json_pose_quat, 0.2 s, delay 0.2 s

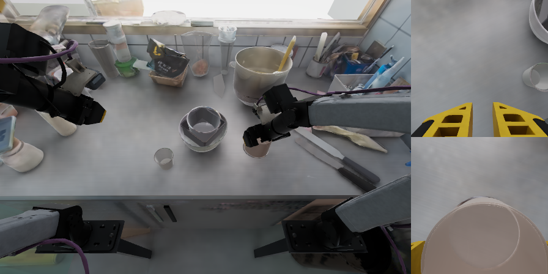R 316 -211 66, 38 13 -91, 33 -94 1, 92. L 259 285 239, 51 -24 -83, -43 -90 0, 12. Camera -75 1 568, 61 -1 -79, 0 -100 1
{"right": {"position": [0.316, -0.211, 0.066], "rotation": [0.032, -0.964, -0.166, -0.204], "gripper": 0.092}, "left": {"position": [0.259, 0.285, 0.239], "rotation": [0.064, 0.932, -0.210, 0.287], "gripper": 0.012}}

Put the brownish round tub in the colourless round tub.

{"right": {"position": [0.316, -0.212, 0.062], "rotation": [0.033, -0.964, -0.167, -0.205], "gripper": 0.093}, "left": {"position": [0.258, 0.285, 0.239], "rotation": [0.064, 0.933, -0.209, 0.286], "gripper": 0.011}}
